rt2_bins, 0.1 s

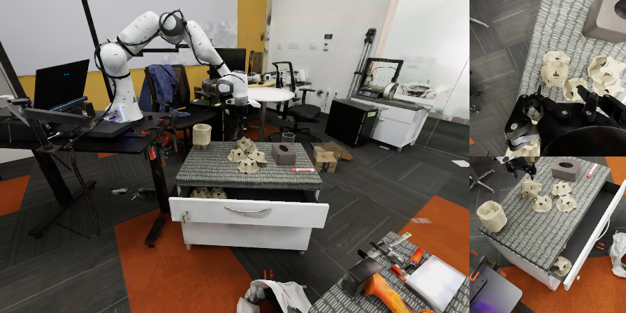R 657 137 133, 7 5 -100, 43 -90 -1, 88. Camera 817 -1062 598, -15 87 -47, 99 17 0

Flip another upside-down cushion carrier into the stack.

0 129 129 124 127 128 128 0
